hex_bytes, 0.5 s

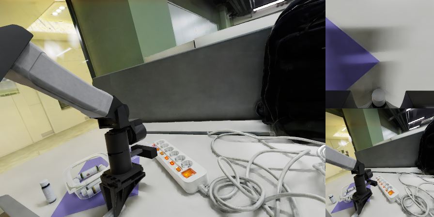R -201 308 330, -9 99 -13, 78 -1 -62, 20. Camera 329, -5 23 97, 97 22 0

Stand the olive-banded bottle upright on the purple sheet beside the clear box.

7655B84EE89CA0473FFFF
